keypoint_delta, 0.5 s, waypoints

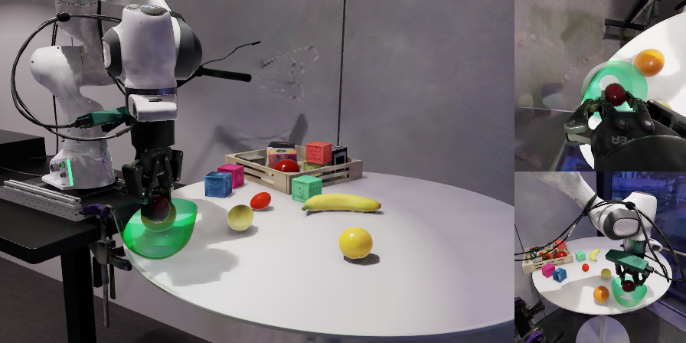R -184 284 855, -1 100 3, 46 -2 89, 51. Camera 375, 0 25 97, 100 0 0

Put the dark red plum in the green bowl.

R501554500521498528483502456
